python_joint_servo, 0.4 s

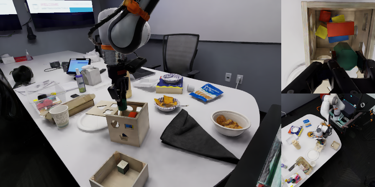R joints 4 31 17 -113 -13 142 2, 573 219 176, -1 0 -100, -45 90 1, 37. Camera 68 550 483, 68 -60 -42, -68 -73 -8
arm.servo_j([0.078, 0.533, 0.293, -1.970, -0.228, 2.484, 0.030])
arm.gripper.move(0.037)

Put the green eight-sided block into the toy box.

arm.servo_j([0.103, 0.630, 0.261, -1.953, -0.258, 2.566, 0.050])
arm.gripper.move(0.000)
